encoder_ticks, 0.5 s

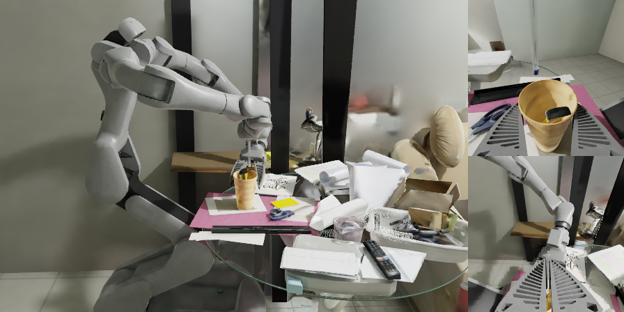R joints 30 -66 -118 -109 61 1 52, 413 10 284, -14 84 -53, 99 17 1, 5. L joints 16 60 88 -88 -43 -16 -56, 398 21 102, -15 -86 -49, -99 17 0, 99. Camera 541 -1764 865, -10 93 -34, 99 10 0
2385,1301,705,804,2741,2057,2637,5,2235,2730,3053,1049,1556,1871,1411,99

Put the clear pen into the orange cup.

2356,1314,704,819,2729,2075,2626,0,2235,2729,3054,1050,1558,1873,1410,59
